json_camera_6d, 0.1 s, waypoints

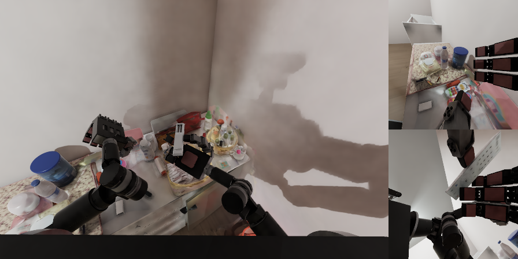R -67 40 627, -22 -97 8, -97 22 -5, 14, tips -22 92 162, -24 133 161, -38 117 105, -36 139 83. L -392 91 707, 8 33 94, 91 35 -20, 61, tips -24 -98 158, -22 -160 172, -29 -182 148, -27 -201 120. Base. Camera 862, 1 -68 -73
{"right": {"position": [-0.067, 0.040, 0.627], "rotation": [-0.036, 0.089, 0.995, -0.975, 0.217, -0.054], "gripper": 0.014, "thumb": [-0.022, 0.092, 0.162], "index": [-0.024, 0.133, 0.161], "middle": [-0.038, 0.117, 0.105], "ring": [-0.036, 0.139, 0.083]}, "left": {"position": [-0.392, 0.091, 0.707], "rotation": [0.397, -0.875, 0.276, 0.915, 0.352, -0.200], "gripper": 0.061, "thumb": [-0.024, -0.098, 0.158], "index": [-0.022, -0.160, 0.172], "middle": [-0.029, -0.182, 0.148], "ring": [-0.027, -0.201, 0.120]}, "base": [0.000, 0.000, 0.000]}

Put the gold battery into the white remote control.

{"right": {"position": [-0.068, 0.041, 0.626], "rotation": [-0.035, 0.087, 0.996, -0.975, 0.217, -0.053], "gripper": 0.012, "thumb": [-0.022, 0.091, 0.163], "index": [-0.025, 0.133, 0.161], "middle": [-0.039, 0.118, 0.106], "ring": [-0.036, 0.139, 0.083]}, "left": {"position": [-0.392, 0.091, 0.707], "rotation": [0.398, -0.875, 0.277, 0.915, 0.355, -0.194], "gripper": 0.061, "thumb": [-0.025, -0.098, 0.158], "index": [-0.022, -0.160, 0.172], "middle": [-0.029, -0.182, 0.148], "ring": [-0.027, -0.200, 0.120]}, "base": [0.000, -0.011, -0.030]}
